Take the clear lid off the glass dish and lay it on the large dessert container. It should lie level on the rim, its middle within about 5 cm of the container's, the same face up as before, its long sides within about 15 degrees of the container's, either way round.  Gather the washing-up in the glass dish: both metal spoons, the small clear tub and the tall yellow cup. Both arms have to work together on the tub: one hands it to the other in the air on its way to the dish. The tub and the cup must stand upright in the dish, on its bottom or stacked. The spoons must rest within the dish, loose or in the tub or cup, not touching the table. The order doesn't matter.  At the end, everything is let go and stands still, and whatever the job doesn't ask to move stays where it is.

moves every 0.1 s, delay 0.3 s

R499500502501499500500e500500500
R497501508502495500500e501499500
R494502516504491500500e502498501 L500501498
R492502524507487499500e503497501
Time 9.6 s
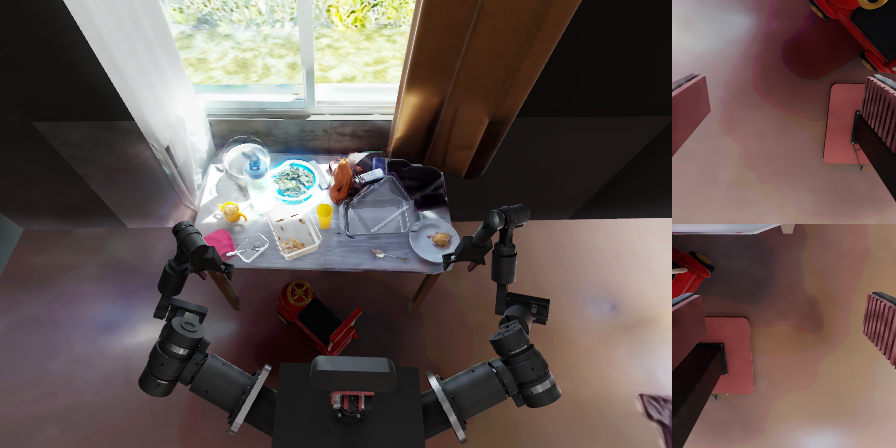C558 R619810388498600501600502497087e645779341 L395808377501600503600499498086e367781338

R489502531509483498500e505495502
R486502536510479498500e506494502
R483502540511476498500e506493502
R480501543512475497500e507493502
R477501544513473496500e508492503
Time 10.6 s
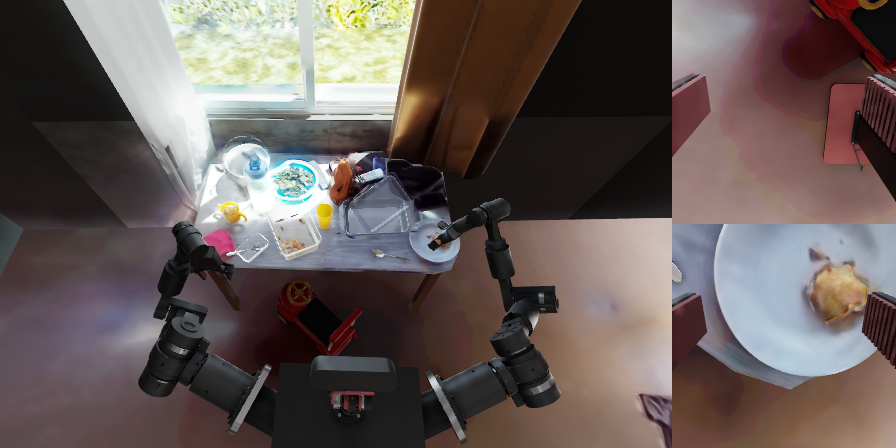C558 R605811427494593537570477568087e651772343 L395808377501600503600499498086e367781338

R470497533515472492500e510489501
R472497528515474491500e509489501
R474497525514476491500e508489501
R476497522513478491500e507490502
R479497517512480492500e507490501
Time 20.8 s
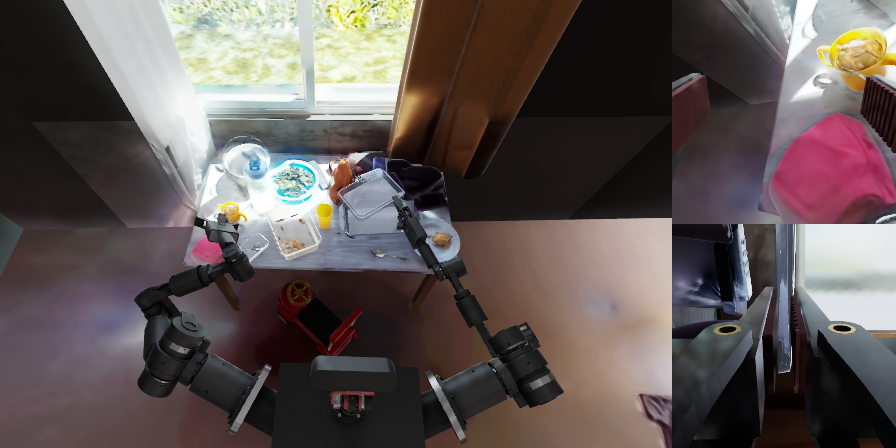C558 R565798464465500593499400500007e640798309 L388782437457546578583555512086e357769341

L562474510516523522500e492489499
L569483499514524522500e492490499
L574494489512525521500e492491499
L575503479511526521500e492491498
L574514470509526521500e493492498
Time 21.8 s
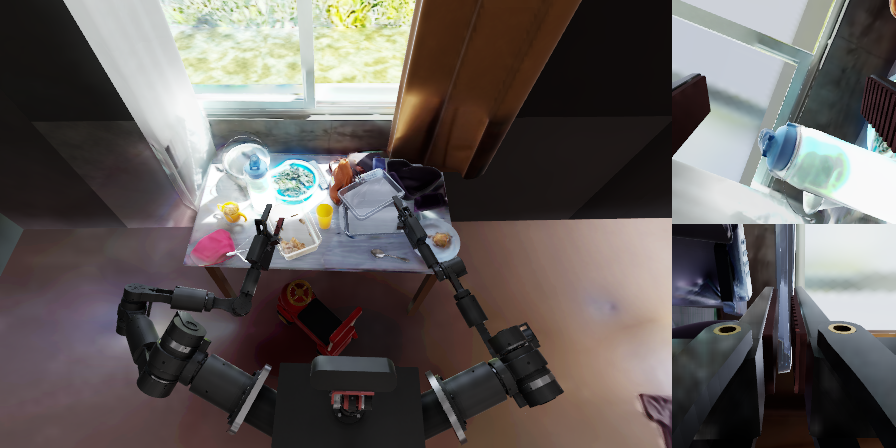C558 R565798464465500593499400500007e640798309 L456773426532489594529596501086e349759340

L530536453501517512500e495495498
L523531458501514510500e496496498
L517525465501511508500e498498499
L511520474500508506500e498498499
L505511485500504503500e499499500
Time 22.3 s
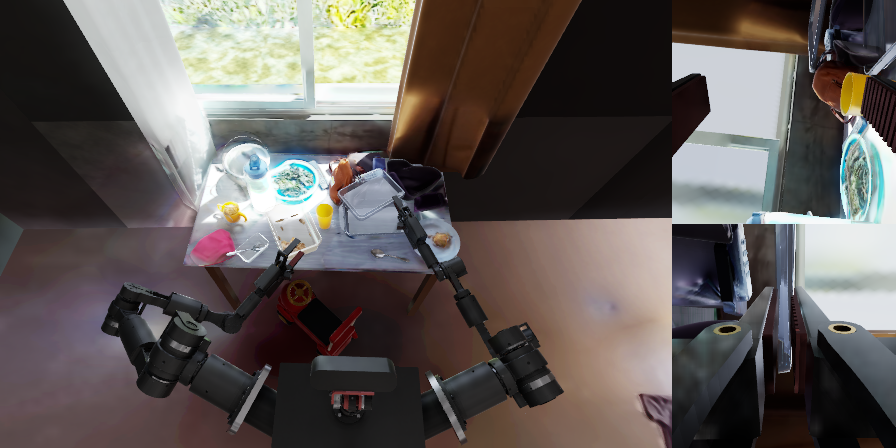C558 R565798464465500593499400500007e640798309 L475791400563496578506600500086e348757340

L501504495e500500500
hold
hold
hold
hold
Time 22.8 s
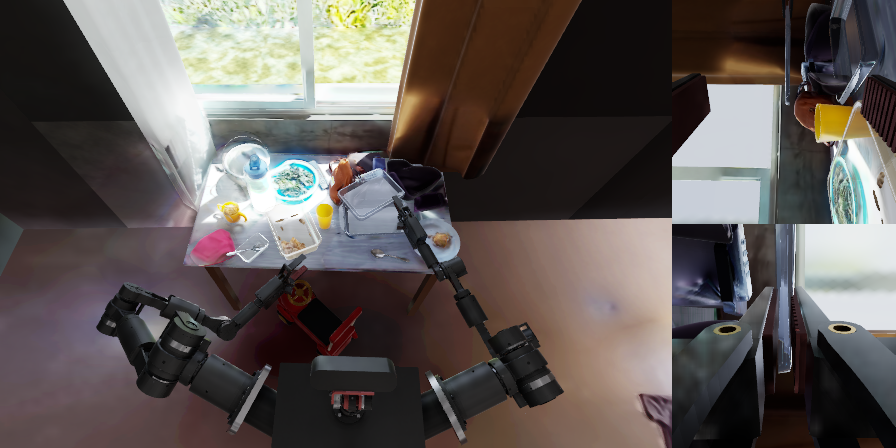C558 R565798464465500593499400500007e641798310 L477797393569500573500600500086e347756340

R491496497501498500500e503498503
R469487487504491501500e512491511
R443480471506482501500e523482521
R428482453506476500500e531473528
R428493438505473497500e534466530
R441507431499472498500e535461530
R459518433496474497500e531461526
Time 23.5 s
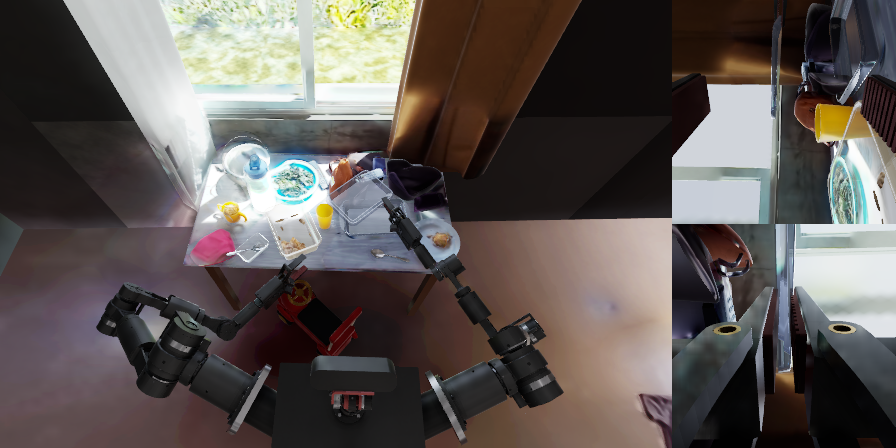C558 R545791454445494583502400493007e649791316 L478797393569500573500600500086e347756340

R476522443498480494500e524466519
R489518463498488495500e515478511
R498507486499495498500e506490505
R500501497
R500500500
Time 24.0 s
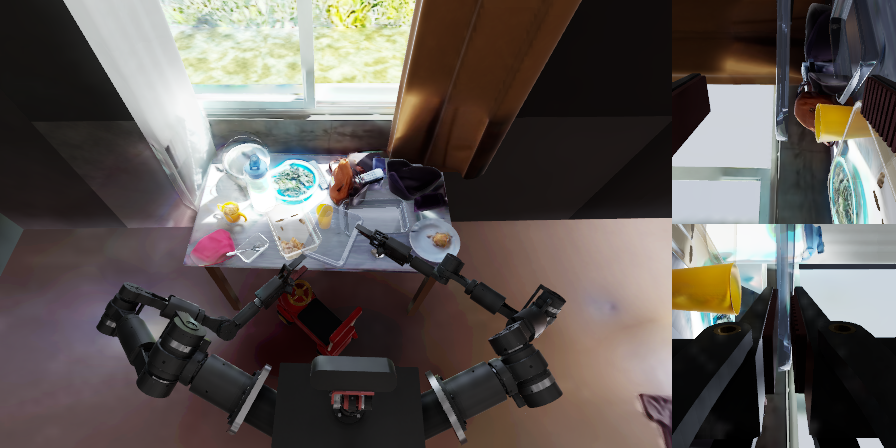C558 R524798424417500555500400501007e662776327 L478797393569500573500600500086e347756340

hold
hold
L500500500500500500494
L500500500500500500494
L500500500500500500488
L500500500500500500488
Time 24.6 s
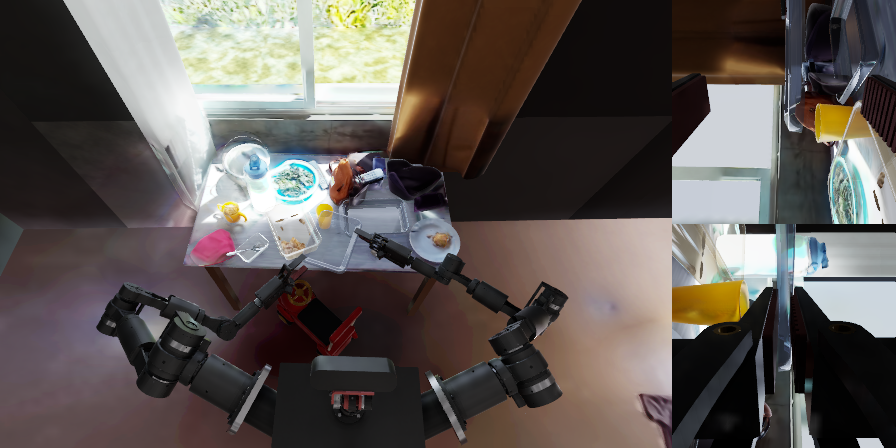C558 R524798423416500554499400500007e663774328 L478797393569500573500600500085e347756340

L500500500500500500488
L500500500500500500488
L500500500500500500488
L500500500500500500488
L500500500500500500488
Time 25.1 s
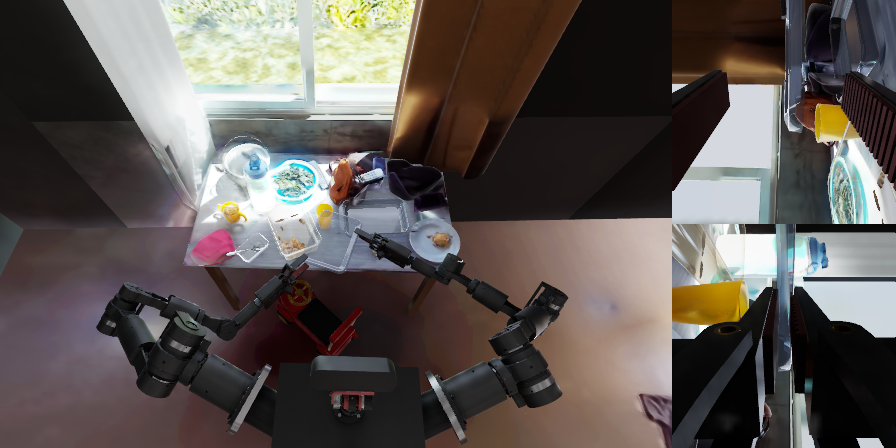C558 R524798423416500554499400500007e663774328 L477797393569500573500600500064e347756340

L500500500500500500488
L500500500500500500488
L500500500500500500488
L500500500500500500488
L500500500500500500488
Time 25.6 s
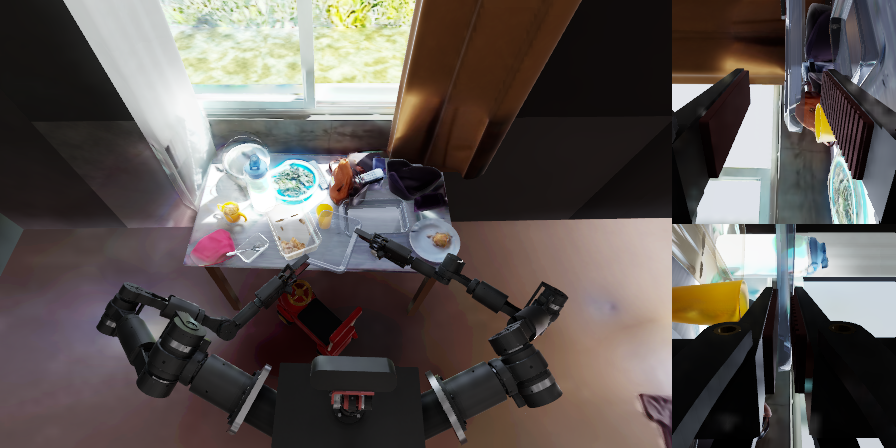C558 R524798423416500554499400500007e663774328 L477797393569500573500600500040e347756340

L500500500500500500488
L500500500500500500488
L500500500500500500488
L500500500500500500491
L500500500500500500493
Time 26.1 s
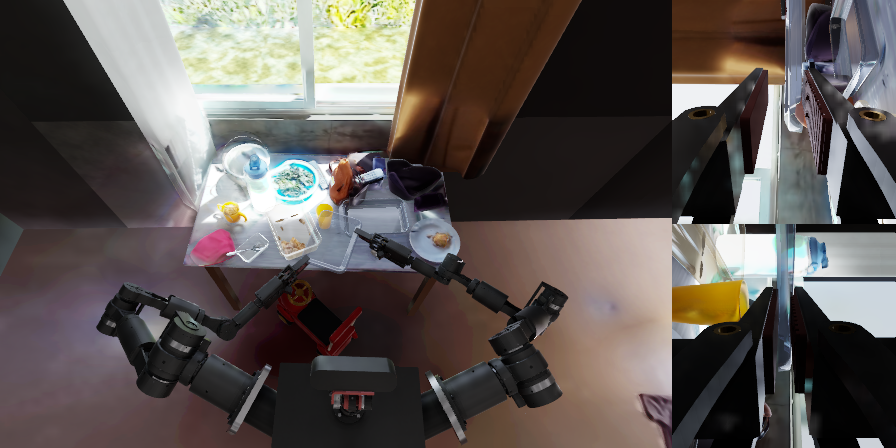C558 R524798423416500554500400500007e663774328 L477797393569500573500600500016e347756340

L500500500500500500495
L500500500500500500495
L500500499500500500495
L500500500500500500504
hold
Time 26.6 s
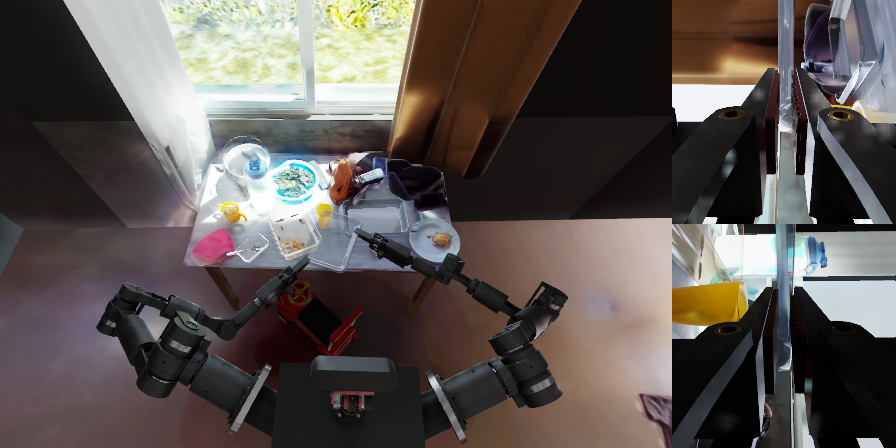C558 R524798423416500554500400500007e663774328 L478798393569500572500600500006e347756340

hold
hold
R500500500500500500540
R500501500500500500540
R500500500500500500540
R500500500500500500521
R500500500500500500508
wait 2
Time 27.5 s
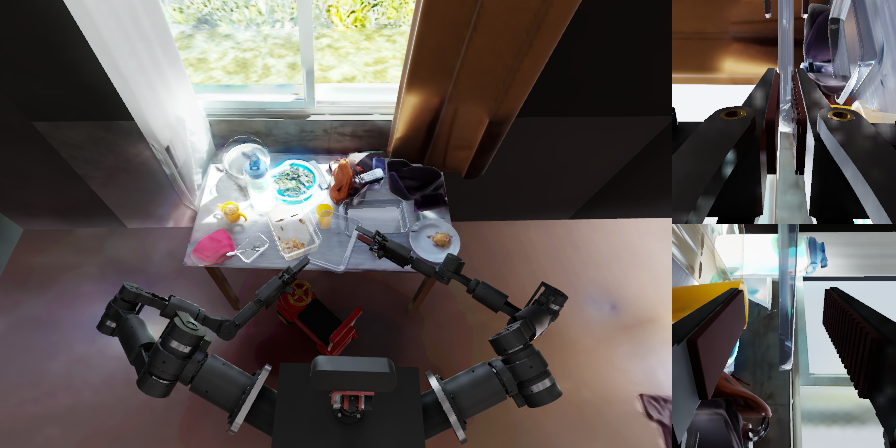C558 R524798424416500554500400500054e663774328 L477798393569500572500600500006e347757340

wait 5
L500499503501498500500e502504500
L498496511503493498500e510517498
L493494521504486495500e520533495
L486498526504479494500e530545491
L477505524502473495500e538552485
L470515517498470497500e543553479
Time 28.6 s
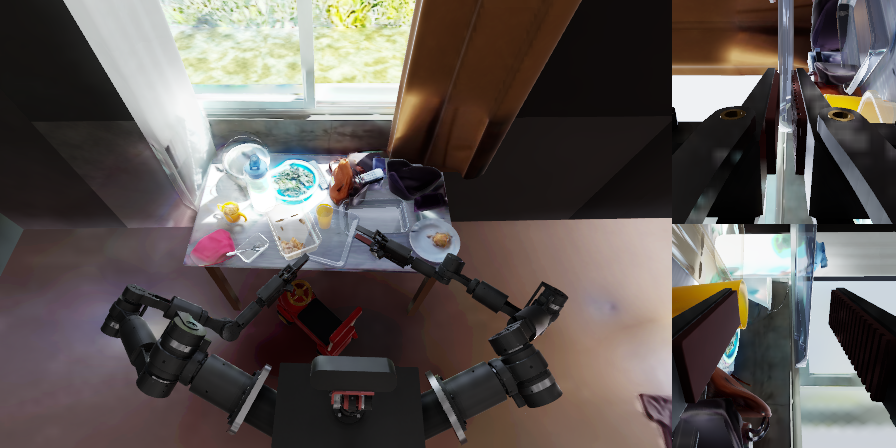C558 R524798424416500554500400500054e663774328 L476795398561495579502600505006e352764338

L465524507495470499500e543548475
L467529497493473500500e541540474
L474527491493479501500e534530477
L484518491495487501500e521517485
L494508495498495500500e509507494
